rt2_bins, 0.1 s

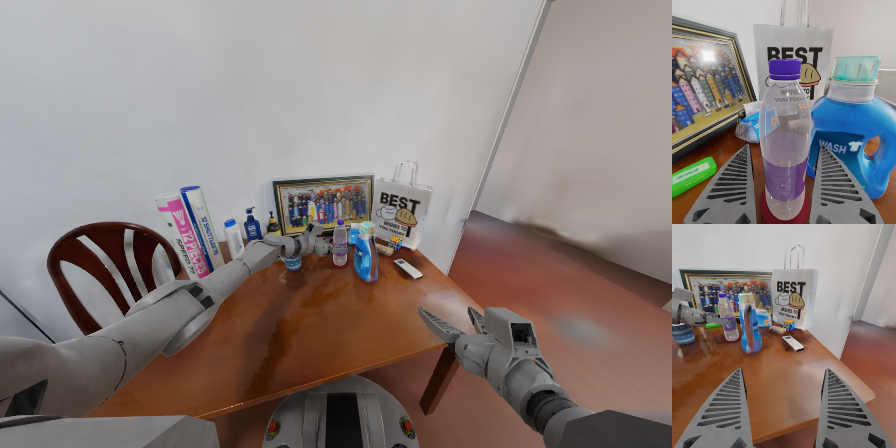R 207 -268 167, 92 -2 -39, -2 -100 1, 119. L 618 -10 108, 58 -74 -34, -79 -62 0, 101. Base. Camera -123 24 592, 89 -1 -46, -1 -100 1

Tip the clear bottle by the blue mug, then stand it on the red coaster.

0 128 128 128 128 128 128 3 128 128 128 128 128 128 38 128 128 128
